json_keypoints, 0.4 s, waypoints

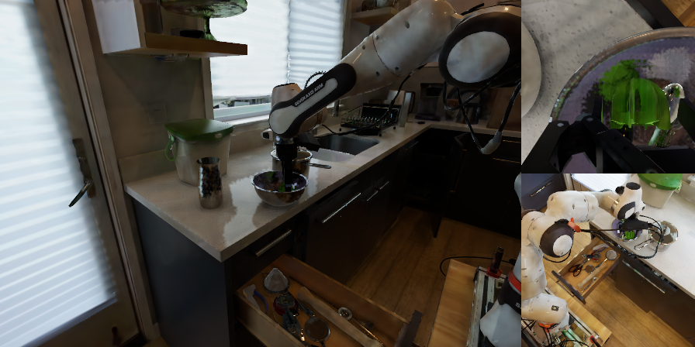R 646 -19 49, 1 -10 -99, -67 74 -8, 73. Camera 158 654 417, 63 -69 -36, -74 -67 0
{"arm": {"points": [645.2, -7.5, 168.3, 677.7, -53.7, 52.7, 615.3, 14.7, 45.2]}}

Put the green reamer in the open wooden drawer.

{"arm": {"points": [642.2, -7.2, 166.6, 676.4, -51.8, 51.5, 616.1, 13.8, 43.0]}}
